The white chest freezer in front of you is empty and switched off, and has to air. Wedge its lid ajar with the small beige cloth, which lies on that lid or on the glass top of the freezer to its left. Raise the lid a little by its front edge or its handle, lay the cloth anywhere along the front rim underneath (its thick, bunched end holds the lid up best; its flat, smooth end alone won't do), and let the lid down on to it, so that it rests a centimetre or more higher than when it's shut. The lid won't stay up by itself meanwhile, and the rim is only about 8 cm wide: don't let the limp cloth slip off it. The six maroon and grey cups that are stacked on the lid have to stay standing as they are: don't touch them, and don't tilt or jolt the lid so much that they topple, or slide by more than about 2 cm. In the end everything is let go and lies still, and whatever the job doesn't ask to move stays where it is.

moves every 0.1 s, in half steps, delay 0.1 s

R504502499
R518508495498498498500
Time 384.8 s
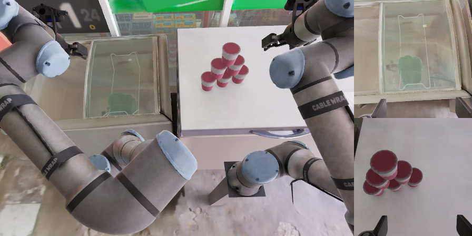C561 R588628392500587550600499502088 L401633388499589546600500503087

R539516490493498497500
R563526485489496495500
R587536476487494494500
R610544466483492492500
R631552453481492493500
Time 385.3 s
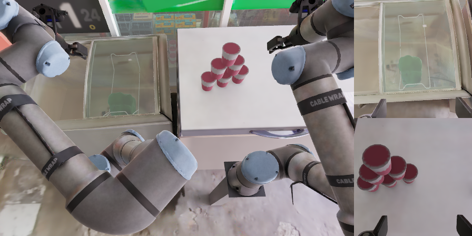C561 R594630391501588547600497504088 L401633388499589546600500503087

R645556441481490495500
R655560428482490499500
R659560413484488502500
R658560401488488504500
R654556391493488507500
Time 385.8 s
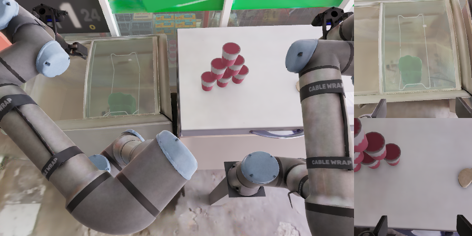C561 R616639382501592538599495509088 L401633388499589546600500503087

R646552387497490507500
R635548384501490508500
R621542386505492507500
R606536390507494507500
R587530401509494505500
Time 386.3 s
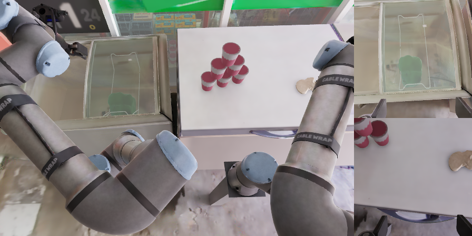C561 R637646365496593536599499515088 L401633388499589546600500503087

R569524418508496503500
R548516439507498503500
R531510459
R517506477
R509504489
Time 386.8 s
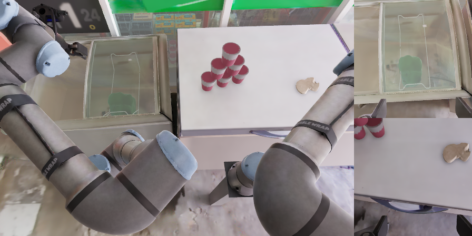C561 R647650354493592540599500516088 L401633388499589546600500503087

R503502495
hold
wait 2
R503498504500498500500
R512494514498492498500
R529486532496482499500
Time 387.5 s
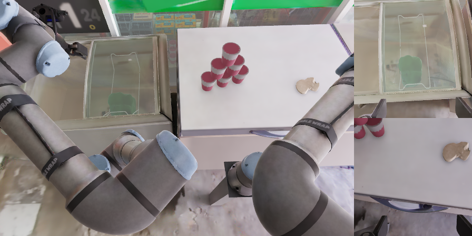C561 R648650353493591540599501517088 L401633388499589546600500503087

R548478556496472499500
R570474581494460499500
R590476604492448501500
R607482628492438503500
R624496650493430505500
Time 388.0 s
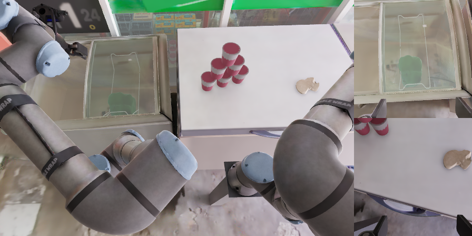C561 R656647362487592536595501532088 L401633388499589546600500503087

R637518668495422507500
R645544682497416508500
R648572691499412510500
R614566648501432508500
R610590650504432512500
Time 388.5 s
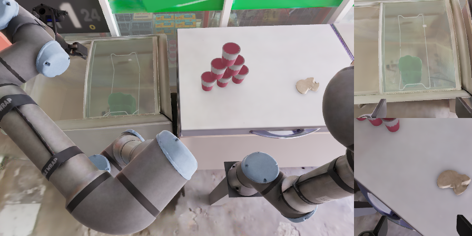C561 R676650386471593525574506567088 L401633388499589546600500503087

R606614649506430513500
R607644655508426517500
R603672657511422519500
R577640618510440515500
R566652610510440517500
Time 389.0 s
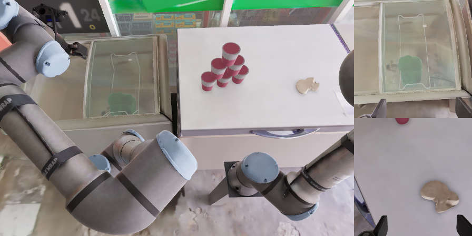C561 R693668409457589514545507589088 L401633388499589546600500503087

R554660597512444516500
R547672592513444518500
R538674583515446518500
R528664569513452518500
R520640554512460514500
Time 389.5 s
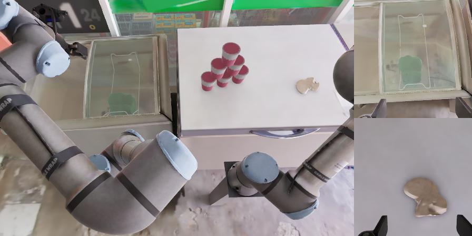C561 R701692423446584505516504599088 L401633388499589546600500503087

R511604537508470511500
R505568523505482507500
R502540514503490504500
R499520508502494502500
R499510506
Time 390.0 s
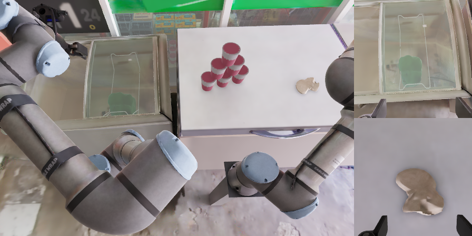C561 R703707428441581500502501600088 L401633388499589546600500503087

R499504504
R499502504
hold
hold
hold
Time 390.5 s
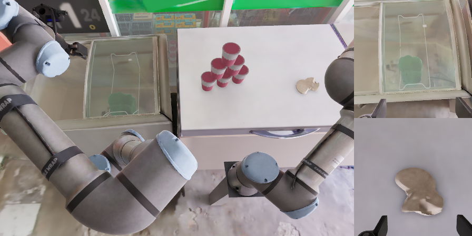C561 R703708429441581500500500600088 L401633388499589546600500503087

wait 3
R494506499498500502500
R484514500499498506500
R476520501499496508500
R470526502499494510500
R466528503499494510500
R466530503499494510500
R466530503498494512500
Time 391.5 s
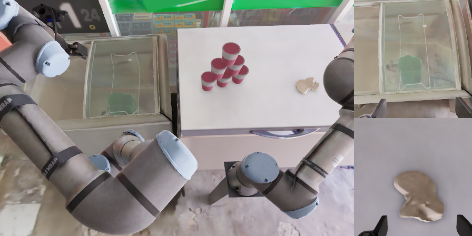C561 R700710430439579499498500600088 L401633388499589546600500503087

R466530503498492512500
R464530503498492512500
R464528503500492512500
R464528505499492510500
R464528503499494510500
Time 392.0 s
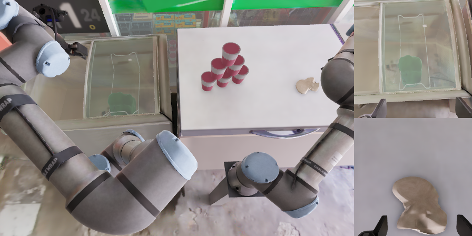C561 R695714430434575496494500600088 L401633388499589546600500503087

R464530503497494510500
R466530503498494512500
R466532503498494512500
R468532501500494512500
R470534502499492510500
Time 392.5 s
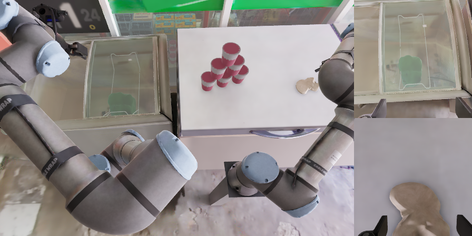C561 R690719431430571493491501600088 L401633388499589546600500503087

R472534500499492510500
R471538498499492510500
R473538498498494512500
R477536497498494512500
R479534495498494512500
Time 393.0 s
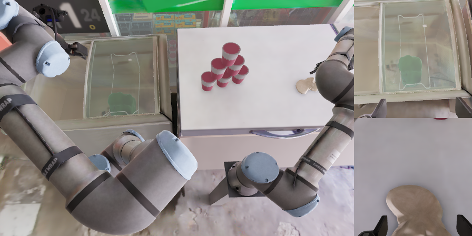C561 R686724431427568490487500599088 L401633388499589546600500503087

R483528496499494508500
R486526498501496506500
R490520497
R492516497
R494512499500500502460
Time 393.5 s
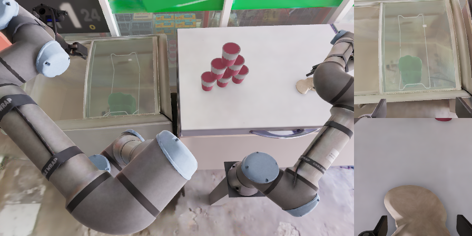C561 R684728431425565489485500599088 L401633388499589546600500503087

R496508499500500500460
R498504498500500500460
R498502498
R498498500500500500460
R498498498498500500460
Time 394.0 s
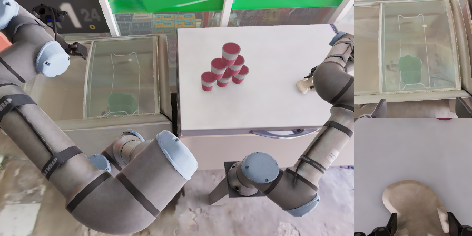C561 R683729431424564489485500599063 L401633388499589546600500503087

R500500498498500500460
R498502498498500500460
R502496500498500500460
R502498498498500500460
R502500498498500500460
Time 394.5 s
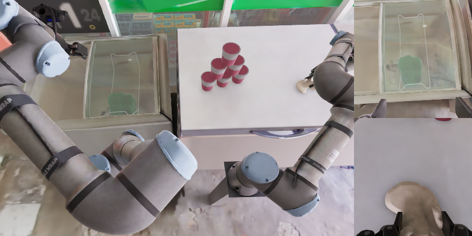C561 R683728431424565489485500599051 L401633388499589546600500503087

R502500498498500500460
R502502498498500500460
R502504498498500500460
R501506496498500500460
R501506496498500500460
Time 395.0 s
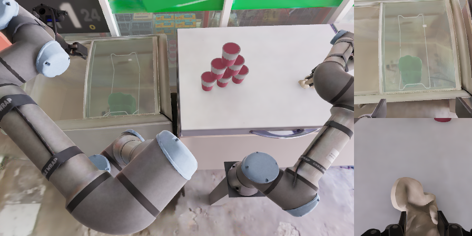C561 R683727431424565489485500599042 L401633388499589546600500503087

R501506496498498500460
R501506496498498500460
R501506496
R501506496
R501506496
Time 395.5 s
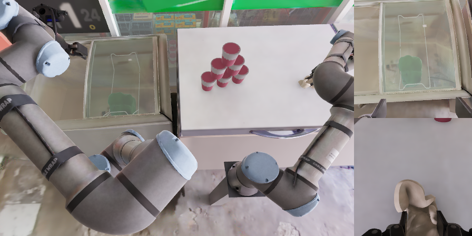C561 R683727431424564489485500599041 L401633388499589546600500503087

R501506496
R501506496
R501506496
R501500496
R501494496
R501486496
R501478496
R501470496
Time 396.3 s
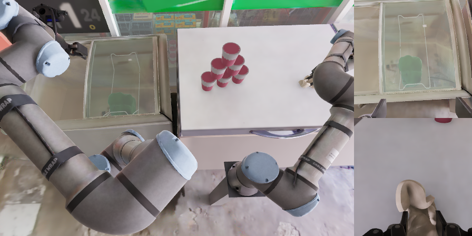C561 R683726431424564488485500599038 L401633388499589546600500503087

R501462496500500500463
R499456494500500500466
R495452495500500500471
R495450495502500500485
R489450491502500500487
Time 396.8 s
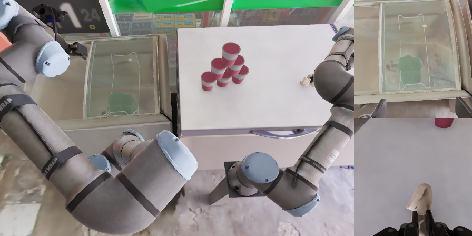C561 R683722431424564488485501599013 L401633388499589546600500503087

R482452490500500500488
R480456489500500500488
R476456487
R474458486
R472460486
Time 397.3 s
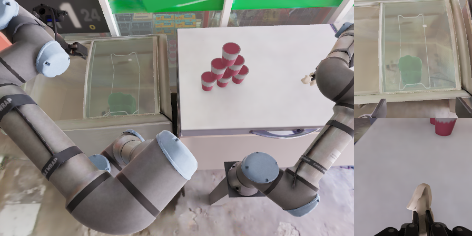C561 R680715429424564488484500599012 L401633388499589546600500503087

R478470489
R485478492
R491486495
R496490499
R498492498
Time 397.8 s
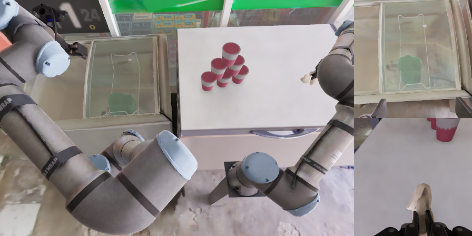C561 R677712428424564488484500599012 L401633388499589546600500503087

R500494500
R500496500
hold
hold
hold
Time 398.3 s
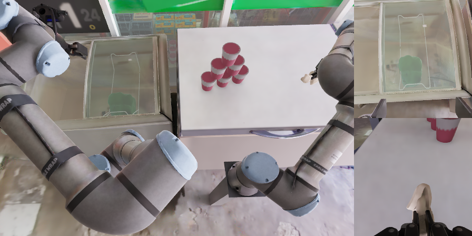C561 R677711427424564488484500599012 L401633388499589546600500503087

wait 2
R494498501
R478496503500498500490
R450494507500494500490
R415490510500490500490
R378488507500484500490
R344486500500480500490
R312486488500476500490
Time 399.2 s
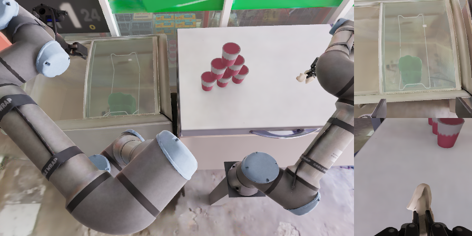C561 R668710428425564485481500598012 L401633388499589546600500503087

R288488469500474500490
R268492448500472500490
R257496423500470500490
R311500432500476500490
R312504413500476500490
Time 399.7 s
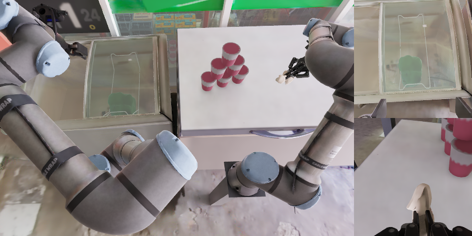C561 R637708424427564475468500595010 L401633388499589546600500503087

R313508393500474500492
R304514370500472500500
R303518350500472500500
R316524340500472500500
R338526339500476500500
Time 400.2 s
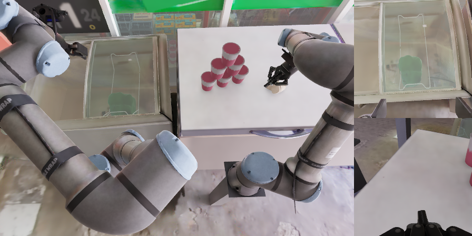C561 R608709408432564465455500589000 L401633388499589546600500503087

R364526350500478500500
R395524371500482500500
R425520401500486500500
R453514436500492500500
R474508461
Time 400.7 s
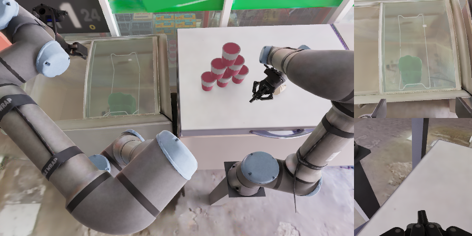C561 R589712387436564458446500584000 L401633388499589546600500503087

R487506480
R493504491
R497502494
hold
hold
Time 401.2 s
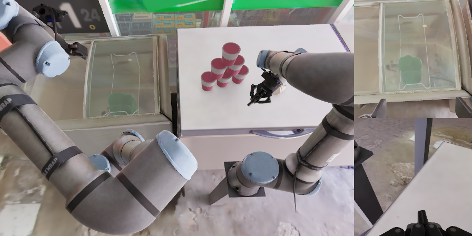C561 R586713384436564458445500583000 L401633388499589546600500503087

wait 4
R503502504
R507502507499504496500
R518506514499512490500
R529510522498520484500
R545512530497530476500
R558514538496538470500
